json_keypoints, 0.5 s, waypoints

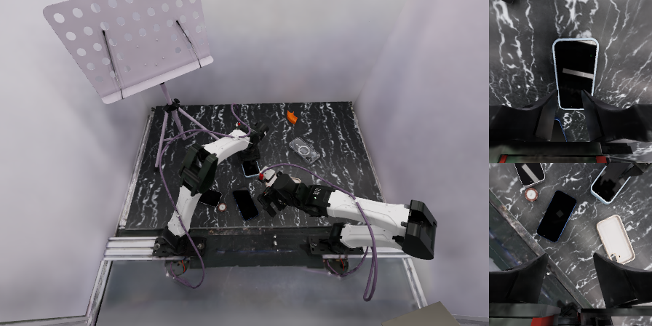R 154 -55 128, 45 54 -71, 77 -64 1, 85. L 377 32 45, 36 11 -93, 22 -98 -4, 43. Camera -180 25 960, 51 2 -86, 0 -100 -2
{"right": {"points": [99.7, -120.0, 212.3, 113.8, -21.4, 127.3, 194.6, -88.0, 127.9]}, "left": {"points": [334.6, 18.1, 156.4, 384.2, 1.3, 43.9, 370.7, 62.3, 46.3]}}

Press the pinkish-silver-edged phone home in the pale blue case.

{"right": {"points": [99.7, -120.1, 212.3, 113.4, -21.5, 127.1, 194.6, -88.3, 127.7]}, "left": {"points": [298.0, 4.8, 139.3, 352.4, -13.6, 29.5, 337.8, 47.1, 29.8]}}
